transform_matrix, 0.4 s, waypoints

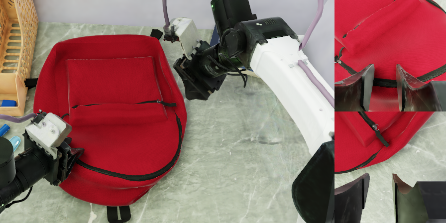R 420 -152 156, 27 45 -85, 86 -52 0, 32. L 294 101 119, 73 -61 -30, -64 -77 1, 32. Camera 5 -4 760, 50 -12 -86, -5 -99 12
right matrix: 0.439 0.857 0.269 0.420 0.729 -0.515 0.450 -0.152 0.524 -0.002 -0.852 0.156; gripper: 0.032
left matrix: 0.238 -0.640 0.730 0.294 -0.190 -0.768 -0.612 0.101 0.952 0.007 -0.305 0.119; gripper: 0.032

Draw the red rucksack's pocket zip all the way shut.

right matrix: 0.402 0.863 0.307 0.410 0.667 -0.506 0.548 -0.181 0.628 -0.016 -0.778 0.173; gripper: 0.033
left matrix: 0.227 -0.650 0.725 0.296 -0.196 -0.760 -0.619 0.096 0.954 -0.001 -0.300 0.186; gripper: 0.033
